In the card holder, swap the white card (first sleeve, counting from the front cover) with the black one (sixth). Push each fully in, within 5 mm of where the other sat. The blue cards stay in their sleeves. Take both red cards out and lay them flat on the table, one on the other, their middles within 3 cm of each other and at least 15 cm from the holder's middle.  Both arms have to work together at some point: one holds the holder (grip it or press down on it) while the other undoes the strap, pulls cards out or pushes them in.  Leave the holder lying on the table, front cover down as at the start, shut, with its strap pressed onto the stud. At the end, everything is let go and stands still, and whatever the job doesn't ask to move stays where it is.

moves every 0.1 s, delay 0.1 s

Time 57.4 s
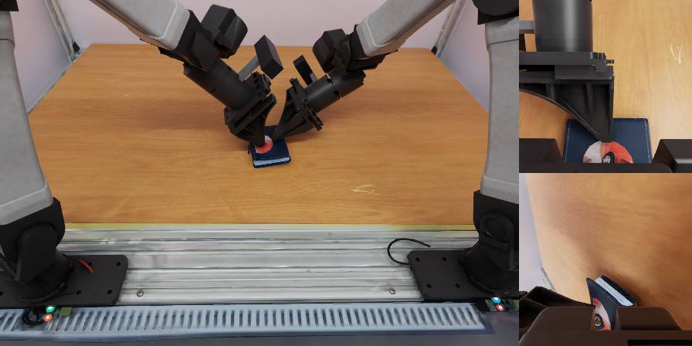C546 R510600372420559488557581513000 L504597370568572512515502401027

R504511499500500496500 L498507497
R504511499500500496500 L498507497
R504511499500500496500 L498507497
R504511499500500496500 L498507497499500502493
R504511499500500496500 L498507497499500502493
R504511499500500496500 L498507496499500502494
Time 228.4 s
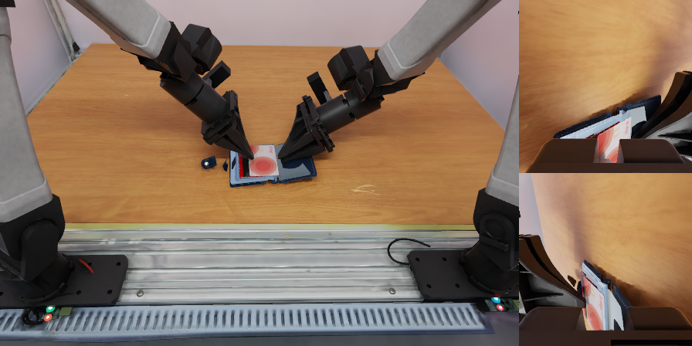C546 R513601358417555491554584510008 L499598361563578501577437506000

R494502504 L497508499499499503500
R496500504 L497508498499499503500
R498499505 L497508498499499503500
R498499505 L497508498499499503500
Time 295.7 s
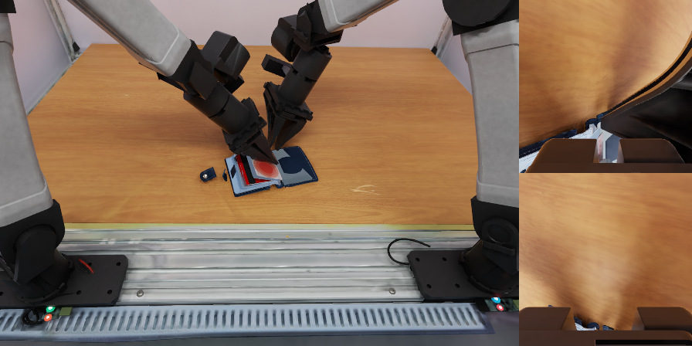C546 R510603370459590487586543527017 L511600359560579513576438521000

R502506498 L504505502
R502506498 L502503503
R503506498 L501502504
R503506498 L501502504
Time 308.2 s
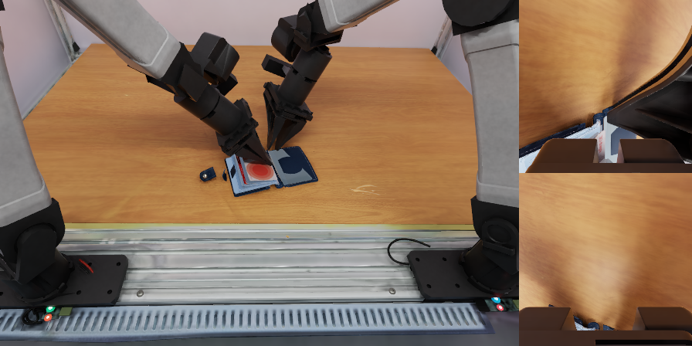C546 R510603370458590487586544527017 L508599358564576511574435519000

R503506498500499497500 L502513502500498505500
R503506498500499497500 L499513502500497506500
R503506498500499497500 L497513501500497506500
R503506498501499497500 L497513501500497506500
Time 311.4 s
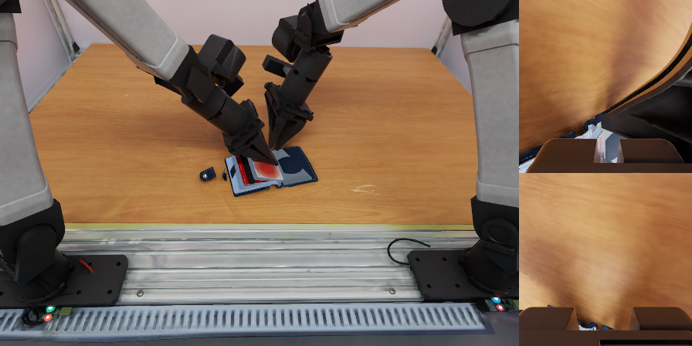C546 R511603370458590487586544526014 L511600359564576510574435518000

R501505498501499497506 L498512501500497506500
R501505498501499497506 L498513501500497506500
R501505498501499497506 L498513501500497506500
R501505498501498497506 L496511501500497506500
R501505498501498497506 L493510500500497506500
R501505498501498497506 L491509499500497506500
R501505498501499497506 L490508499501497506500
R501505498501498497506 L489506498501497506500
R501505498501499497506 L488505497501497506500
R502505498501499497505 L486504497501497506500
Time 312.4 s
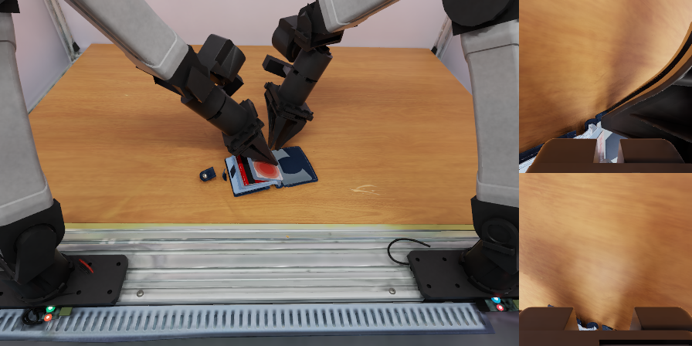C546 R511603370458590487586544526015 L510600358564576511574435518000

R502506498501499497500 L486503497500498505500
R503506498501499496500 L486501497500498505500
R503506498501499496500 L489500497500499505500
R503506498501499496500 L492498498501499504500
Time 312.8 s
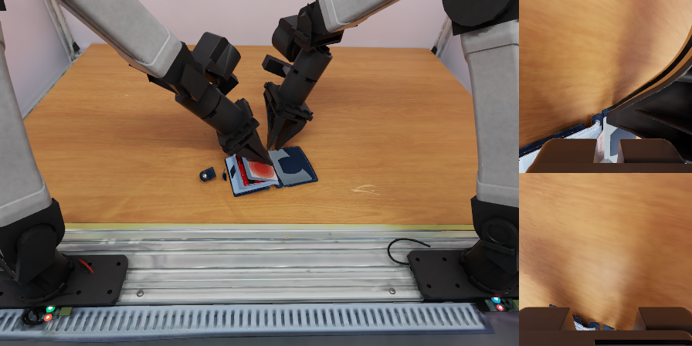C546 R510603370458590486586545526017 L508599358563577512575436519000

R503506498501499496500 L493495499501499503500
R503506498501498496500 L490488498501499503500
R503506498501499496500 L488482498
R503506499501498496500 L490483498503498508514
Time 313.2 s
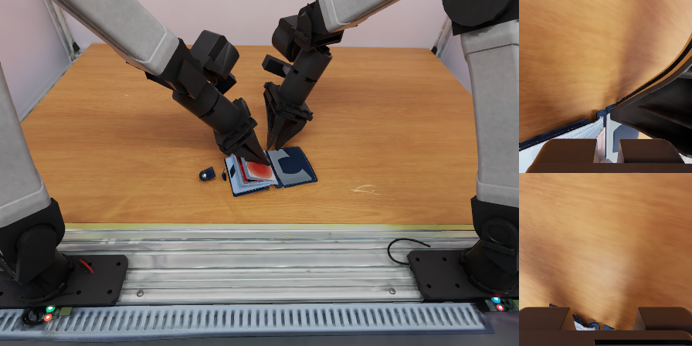C546 R510603370457589486586545526017 L506599357560579511576439520000

R504506499502498496500 L495485500506498513509
R504506500502499496500 L500487503509497518513
R504506500502499496500 L501490506511496521500
R504506500502499496500 L502489506511496520513
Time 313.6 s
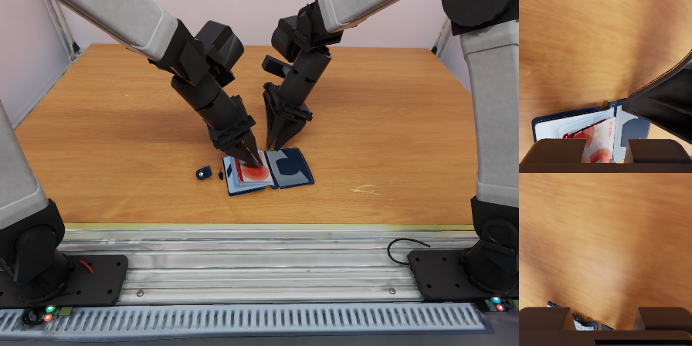C546 R510603370457589486586545526017 L502597355546588512585452522009

R504506500502499496500 L501490506511495520509
R504506500502499496500 L501491506510494521513
R504506500502499496500 L502492507510493521508
R504506500502499496500 L504492508510493520513
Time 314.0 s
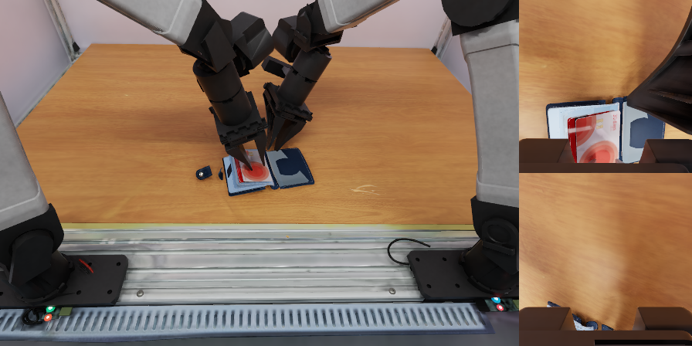C546 R510603370457589486586545526017 L501597353522596518595474519023

R504506500502499496500 L503493507511493519509
R504506500502499496500 L504492507511493519513
R504506500502499496500 L504492506510492519508
R504506500502499496500 L507495508509493511505
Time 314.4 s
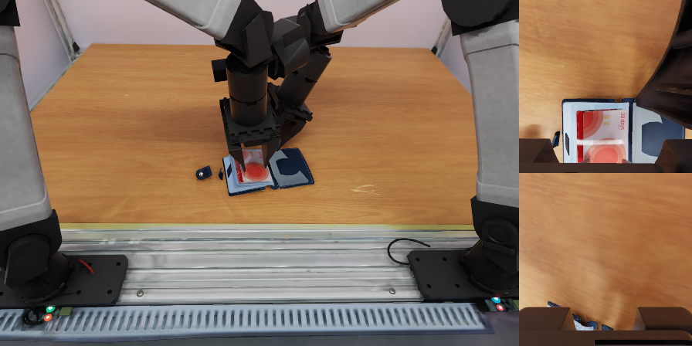C546 R510603370457589486586545526017 L500597352495597523598500521038

R504506500502499496500 L510497509508494502500
R504506500502499496500 L512498508505495496500
R504506500502499496500 L511498506503496496500
R504506500502499496500 L511497506503496496500
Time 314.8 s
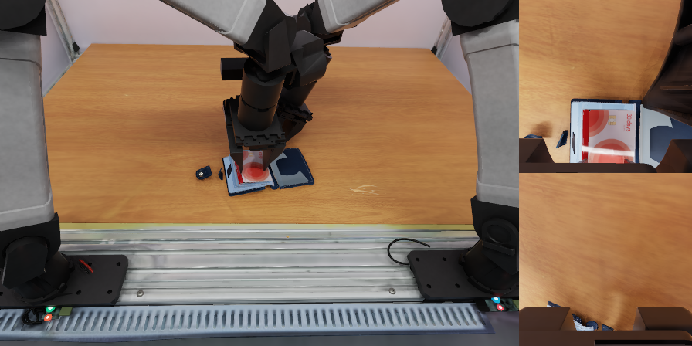C546 R510603370457589486586545526017 L499598352485595527597509522040

R504506500502499496500 L511497506503496495500
R504506500502499496500 L511496506503496495500
R504506500502499496500 L511496506503496495500
R504506500502499496500 L511496505503496495500
R504506500502499496500 L511496505503497495500
R504506500502499496500 L511496505503497496500
R504506500502499496500 L510496503502498496500
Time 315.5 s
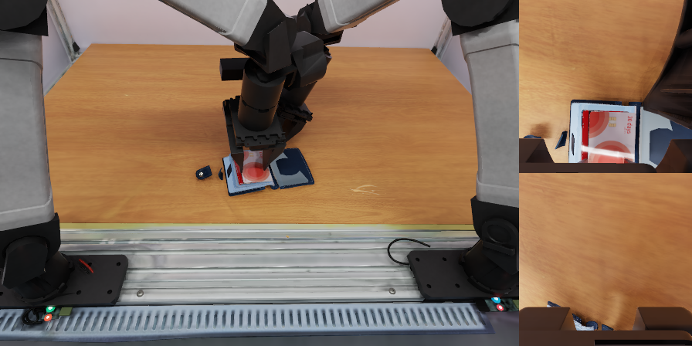C546 R510603370458589486586545526017 L499598353485595528597508524041

R504506500502499496500 L509496502501499497500
R504506500502499496500 L508496502501500497500
R504506500502499496500 L508496502501500497500
R504506500502499496500 L508496502500500497500
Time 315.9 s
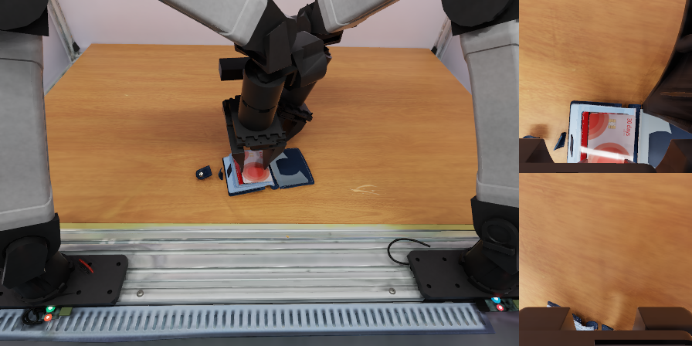C546 R510603370458589486586545526017 L499598353485595529596508525041

R504506500502499496500 L507496502
R504506500502499496500 L505497500
R504506500502499496500 L501497497
R504506500502499496500 L500498496
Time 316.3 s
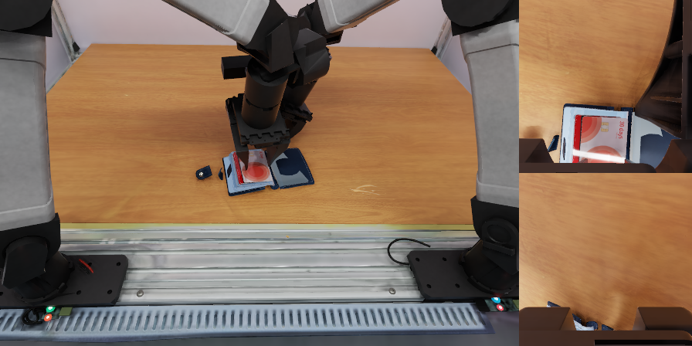C546 R510603370458589486586545526017 L501598355487594530596505526041

R504506500502499496500 L500497497
R504506500502499496500 L500498497
R504506500502499496500 L499498497
R504506500502499496500 L499498497
R504506500502499496500 L499498498
R504506500502499496500 L499498499
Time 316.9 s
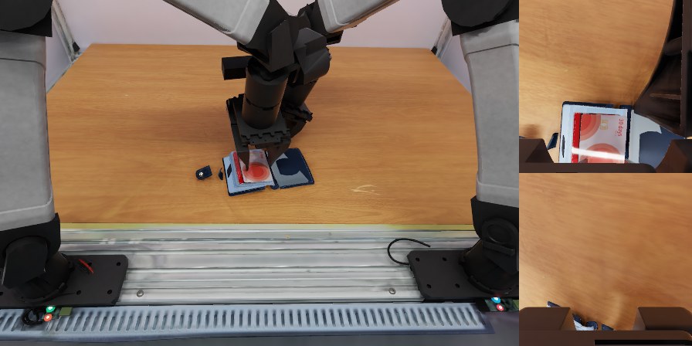C546 R510603370458589486586545526017 L502598354487595529596505526041

R504506500502499496500 L499498500
R504506500502499496500 L499498500
R504506500502499496500
R504506500502499496500
R504506500502499496500
R504506500502499496500
R504506500502499496500
R504506500502499496500
R504506500502499496500
R504506500502499496500 L498501499501503500500
R504506500502499496500 L497503499501506500500
R504506500502499496500 L495504498501507500500
R504506500502499496500 L494508497500505501500
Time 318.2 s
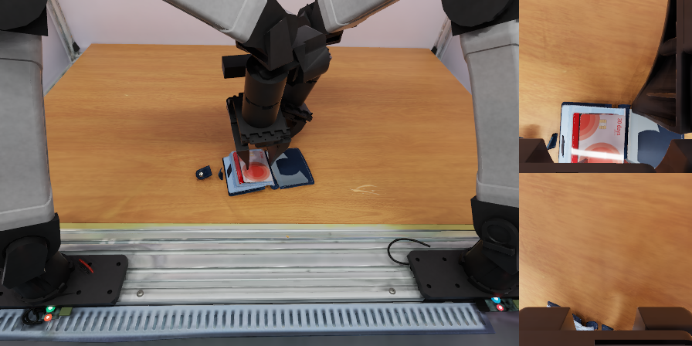C546 R510603370458589486586545526017 L502597354489595530597504524041

R504506500502499496500 L494510497499503502500
R504506500502499496500 L496511497
R504506500502499496500 L496512497
R504506500502499496500 L495512497
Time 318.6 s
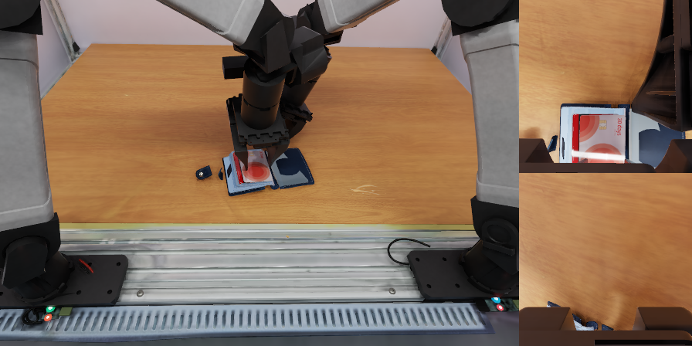C546 R510603370458589486586545526017 L502598354490595531598503522041

R504506500502499496500 L495511497
R504506500502499496500 L495511497
R504506500502499496500 L496511497
R504506500502499496500 L496511497
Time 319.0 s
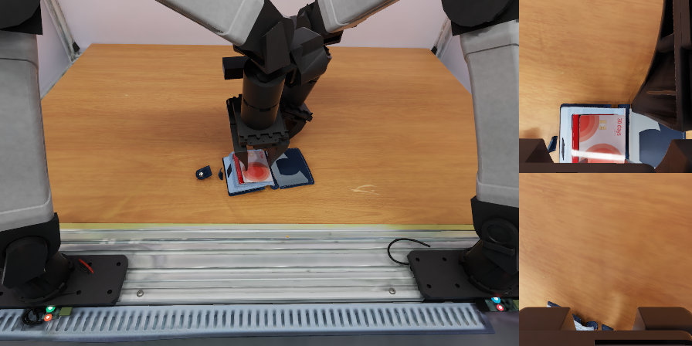C546 R510603370458589486586545526017 L502598354490595531598503521041

R504506500502499496500 L496510497
R504506500502499496500 L496510497
R504506500502499496500 L496510497
R504506500502499496500 L496509497
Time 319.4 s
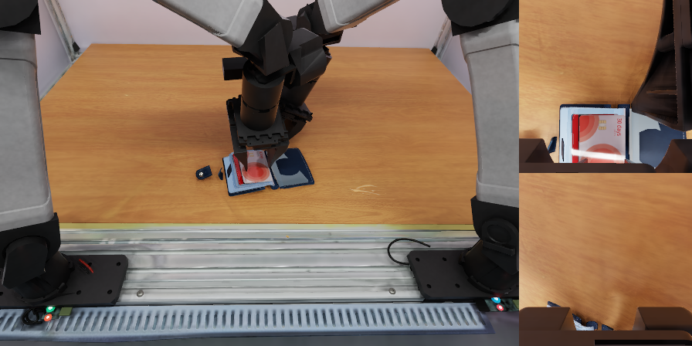C546 R510603370458589486586545526017 L502598354491595531598503520041

R504506500502499496500 L496509497
R504506500502499496500 L496509497
R504506500502499496500 L496509497
R504506500502499496500 L496509497
R504506500502499496500 L496509497
R504506500502499496500 L496509497
R504506500502499496500 L496509497
R504506500502499496500 L496509497
R504506500502499496500 L496509497
R504506500502499496500 L496505497
R504506500502499496500 L496502497
R504506500502499496500 L496499497
R504506500502499496500 L496496497
R504506500502499496500 L496496497498500502505
R504506500502499496500 L497496498499500501505
R504506500502499496500 L496496498499500501505
R504506500502499496500 L495497497
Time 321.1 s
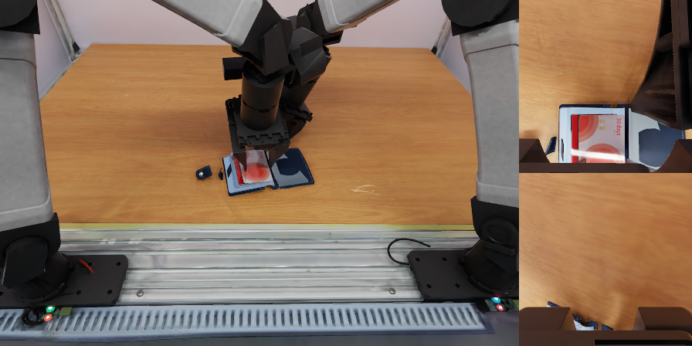C546 R510603370458589486586545526017 L502598354491595531598503520044

R504506500502499496500 L495497497
R504506500502499496500 L495497497
R504506500502499496500 L495498497
R504506500502499496500 L495498497
R504506500502499496500 L497498498
R504506500502499496500 L498498499
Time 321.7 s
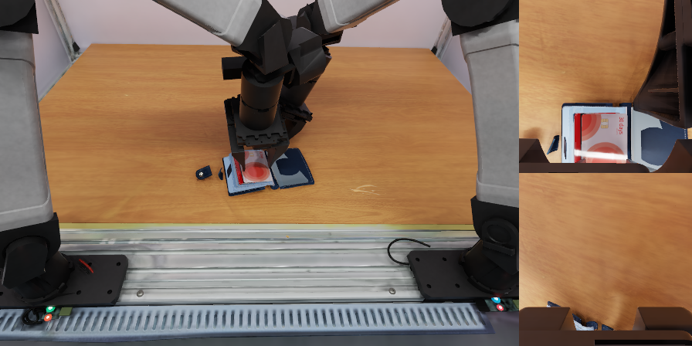C546 R510603370458589486586545526017 L501598353490595531598504520045

R504506500502499496500
R504506500502499496500
R504506500502499496500
R504506500502499496500
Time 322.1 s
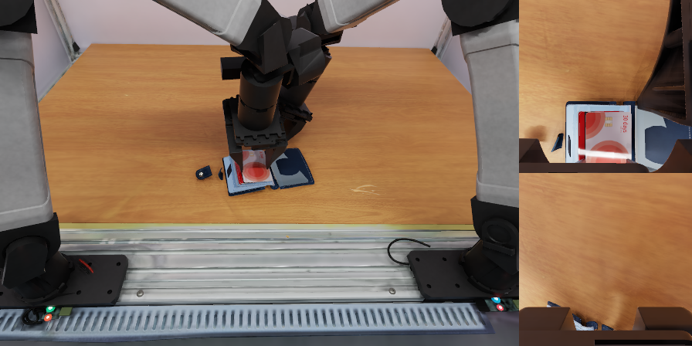C546 R510603370458589486586545526017 L500598353489595530598505520045

R504506500502499496500
R504506500502499496500
R504506500502499496500
R504506500502499496500
R504506500502499496500
R504506500502499496500 L501501501
R504506500502499496500 L501502501
R504506500502499496500 L500504501
R504506500502499496500 L500505500
R504506500502499496500 L500506500
R504506500502499496500 L501507501
R504506500502499496500 L501507501
R504506500502499496500 L501507501
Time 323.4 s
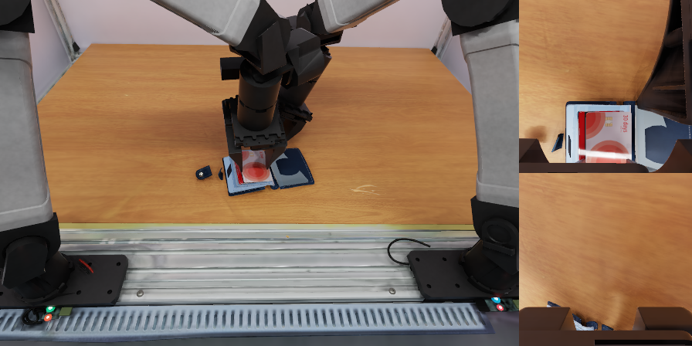C546 R510603370458589486586545526017 L500598353490595530598505519045

R504506500502499496500 L501507500
R504506500502499496500 L501507501
R504506500502499496500 L500506500
R504506500502499496500 L500506500
R504506500502499496500 L500505500
R504506500502499496500 L500505500
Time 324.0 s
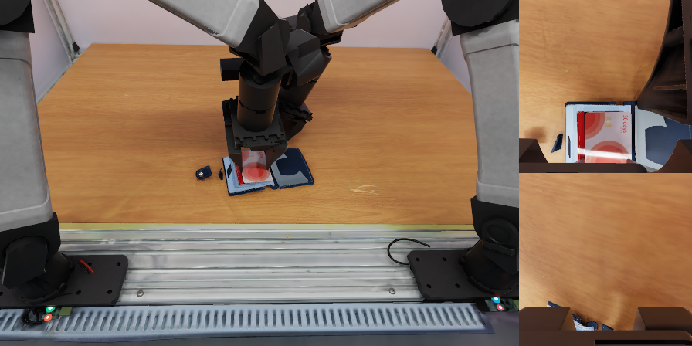C546 R510603370458589486586545526017 L500598353490595530598504519046

R504506500502499496500 L500505500
R504506500502499496500 L500505500
R504506500502499496500 L500505500
R504506500502499496500 L500504500
R504506500502499496500 L500504500
R504506500502499496500 L500504500
R504506500502499496500 L500504500
R504506500502499496500 L500504500
R504506500502499496500 L500504500
R504506500502499496500 L500500500
R504506500502499496500 L500497500
R504506500502499496500 L502497500
R504506500502499496500 L503497501
R504506500502499496500 L504497501499499500495
R504506500502499496500 L505497501499499500495
R504506500502499496500 L505497501
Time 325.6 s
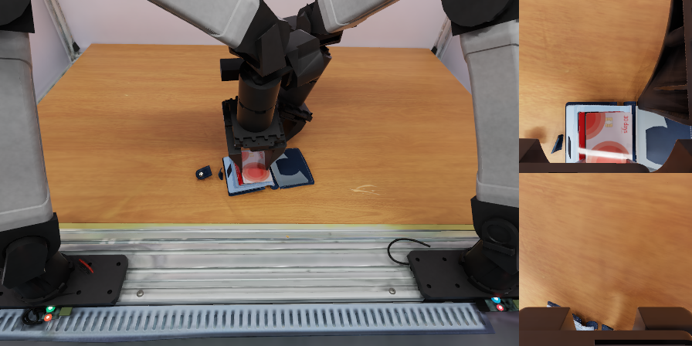C546 R510603370458589486586545526017 L500598353489595531598505519042

R504506500502499496500 L507497502
R504506500502499496500 L507499502
R504506500502499496500 L507501502
R504506500502499496500 L507502502
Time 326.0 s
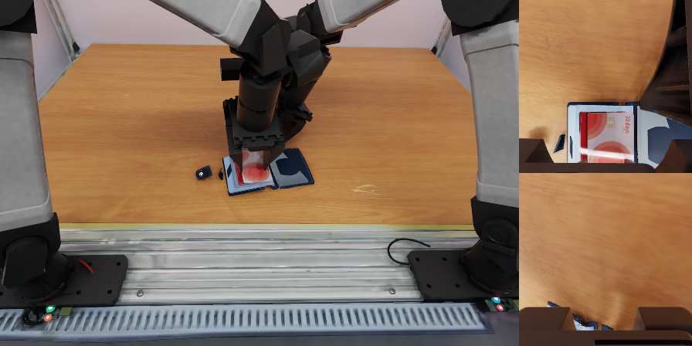C546 R510603370458589486586545526017 L499598353488595530598506519041

R504506500502499496500 L506504502
R504506500502499496500 L506504502
R504506500502499496500 L506504502
R504506500502499496500 L506504502
R504506500502499496500 L506504502
R504506500502499496500 L505503502
R504506500502499496500 L506503502
R504506500502499496500 L505503502
R504506500502499496500 L505503502
R504506500502499496500 L505503502
R504506500502499496500 L505503501
R504506500502499496500 L505503501
R504506500502499496500 L505502501
R504506500502499496500 L505503501
R504506500502499496500 L505502501
R504506500502499496500 L505502501
R504506500502499496500 L504499501
R504506500502499496500 L502495501
R504506500502499496500 L502491501
R504506500502499496500 L503487501
R504506500502499496500 L505488501
R504506500502499496500 L506490502
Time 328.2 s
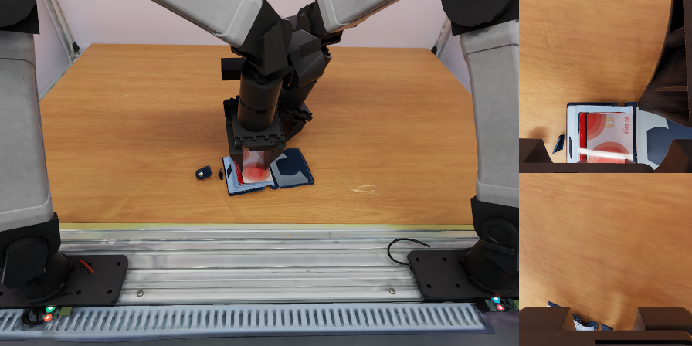C546 R510603370458589486586545526017 L500598353488595530598506519042

R504506500502499496500 L504491502
R504506500501499496500 L502492501
R504506500502499496500 L502495501
R504506500502499497500 L501497501
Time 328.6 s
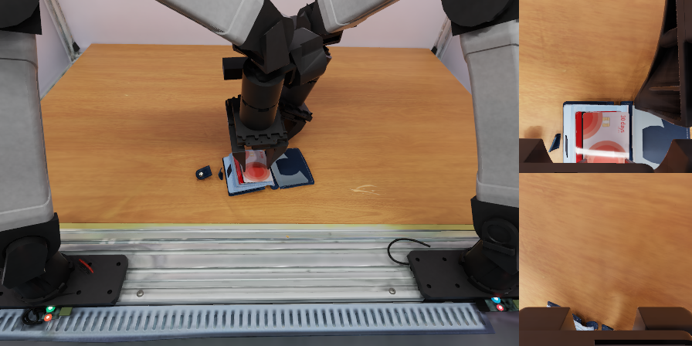C546 R510603370458589486586545526017 L501598353489595529598505520042

R504506500502499496500 L501497501
R504506500501499496500 L501497500
R504506500502499496500 L501497501
R504506500502499496500 L501497500
R504506500502499496500 L501497500
R504506500502499496500 L501497500
R504506500502499496500 L501497501
R504506500502499496500 L501497501
R504506500502499496500 L501497501
R504506500502499496500 L501497501
R504506500502499496500 L501497501
R504506500502499496500 L500497501
R504506500502499496500 L500498500
R504506500502499496500
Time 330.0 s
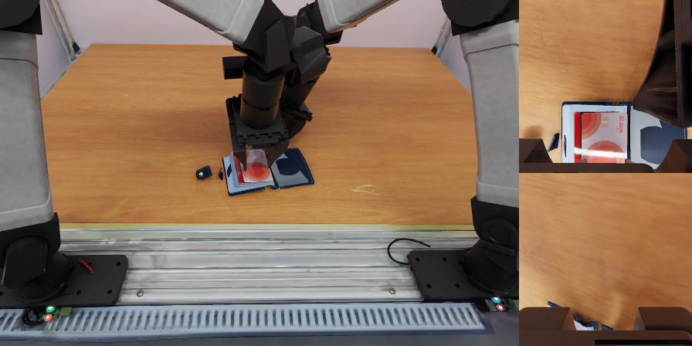C546 R510603370458589486586545526017 L501598353490595529598504520042

R504506500502499496500
R504506500502499496500 L499501501
R504506500502499496500 L499504501
R504506500502499496500 L499506500
R504506500502499496500 L499508500
R504506500502499496500 L498510499
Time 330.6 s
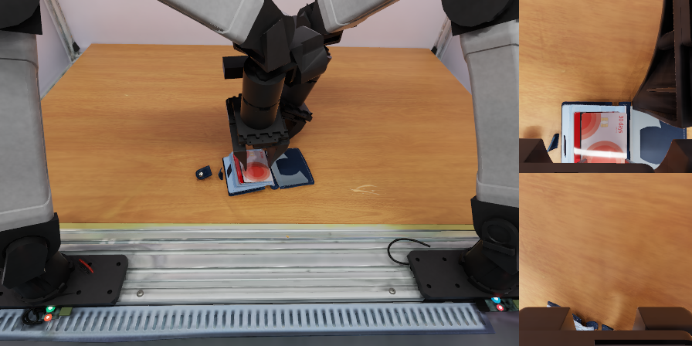C546 R510603370458589486586545526017 L501598353490595530598504520042

R504506500502499496500 L496512498
R504506500502499496500 L495514497
R504506500502499496500 L494515496
R504506500502499496500 L492516496499501503500
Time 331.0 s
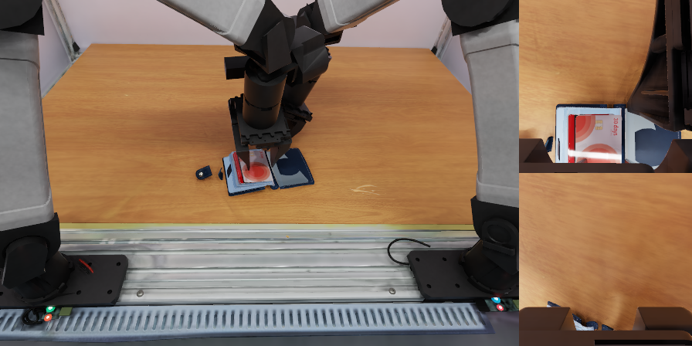C546 R510603370458589486586545526017 L503598354492595531598502520042

R504506500502499496500 L492518496499500503500
R504506500502499496500 L492517496499500503500
R504506500502499496500 L492517495499500503500
R504506500502499496500 L492516495499500503500
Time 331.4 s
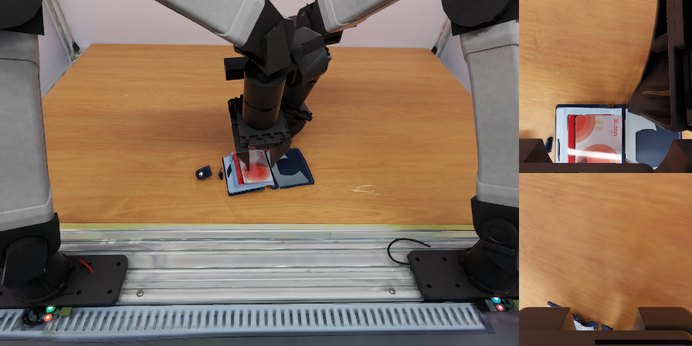C546 R510603370458589486586545526017 L503598354492595531598502520042

R504506500502499496500 L492516496499500503500
R504506500502499496500 L492516496499500503500
R504506500502499496500 L492516496498500503500
R504506500502499496500 L492516496498500503500
R504506500502499496500 L492516496498500503500
R504506500502499496500 L493516495498501503500
R504506500502499496500 L493516495498501503500
R504506500502499496500 L493516495498501503500
R504506500502499496500 L493516495498501503500
R504506500502499496500 L493516495498501503500
R504506500502499496500 L493516495498501503500
R504506500502499496500 L493516495498501503500
R504506500502499496500 L492516494498501503500
R504506500502499496500 L490516493498501503500
R504506500502499496500 L489516492498501503500
R504506500502499496500 L488516491498501503500
R504506500502499496500 L486515490498500503500
R504506500502499496500 L485515489498500504500
